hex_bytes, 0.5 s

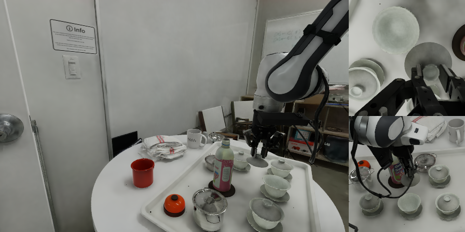R 311 288 558, 0 100 1, -100 0 4, 25. Camera 435, 0 26 97, 100 -2 0

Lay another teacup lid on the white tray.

74784DAD17F57F970EFFF
